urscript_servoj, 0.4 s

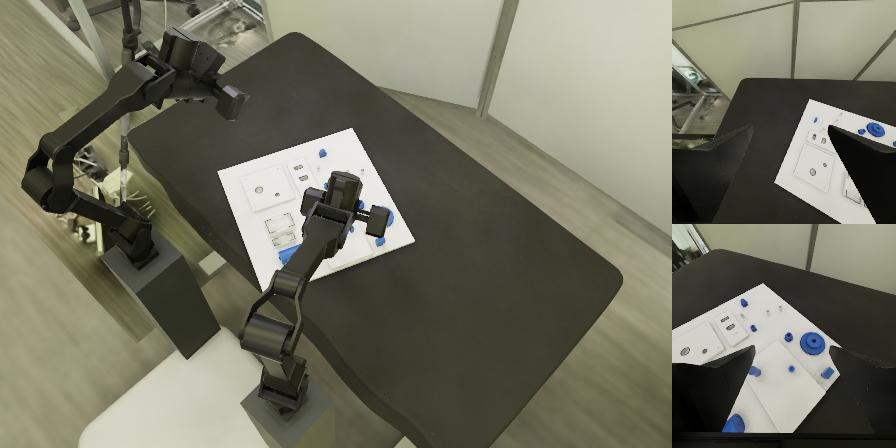R joints 23 87 54 -9 -2 0, 383 -77 135, 67 32 -67, 42 -91 -1, 86. L joints 1 69 74 -43 1 1, 352 255 293, 78 1 -62, 0 -100 -1, 86. Camera -127 -505 1178, 37 35 -86, 68 -73 0
servoj([0.4073, 1.5160, 0.9366, -0.1606, -0.0278, -0.0006]) # right
rq_move(0) # right
servoj([0.0233, 1.2014, 1.2864, -0.7551, 0.0152, 0.0186]) # left
rq_move(0) # left

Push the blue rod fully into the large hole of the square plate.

servoj([0.5676, 1.6241, 0.7979, 0.0787, -0.0273, -0.0053]) # right
